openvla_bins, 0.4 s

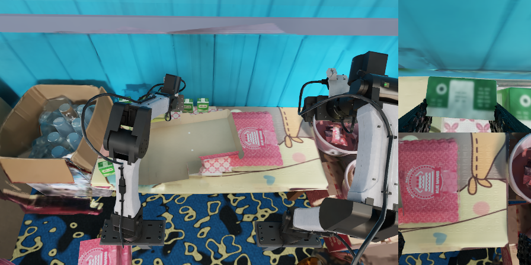R 356 -54 683, 1 9 100, 100 4 -1, 94. L -113 -131 1026, -1 -12 99, 100 1 1, 49. Camera 854, 1 -55 -83

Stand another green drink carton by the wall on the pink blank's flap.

128 128 128 128 128 128 255 128 128 128 128 128 128 116
